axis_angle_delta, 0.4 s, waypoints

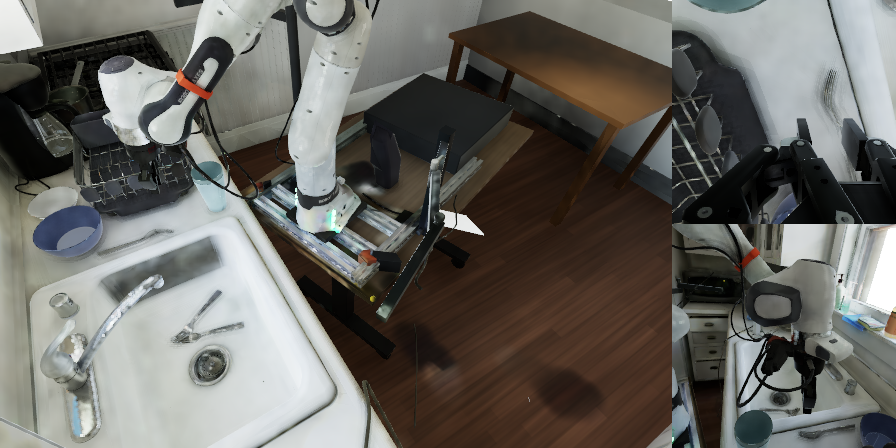R 330 -276 164, 5 -12 -99, 64 77 -6, 31. Camera 596 597 864, -51 -44 -74, -66 75 0

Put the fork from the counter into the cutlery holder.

position: 10.0 -2.3 -9.1; rotation: 0.13 -0.13 0.98 21.2; gripper: 3.0
